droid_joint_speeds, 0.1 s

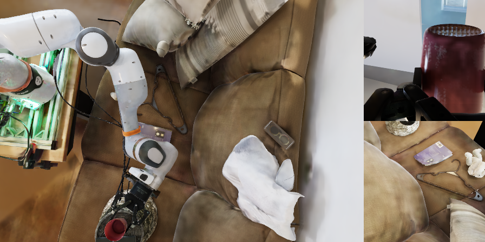R joints 30 100 -64 -97 -17 125 129, 411 -489 518, -45 -88 17, 89 -45 2, 63. Camera 612 -225 1406, -2 15 -99, 100 10 0

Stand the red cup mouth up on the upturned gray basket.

[-0.15, -0.14, 0.15, 0.08, -0.28, -0.08, 0.20, 0.73]
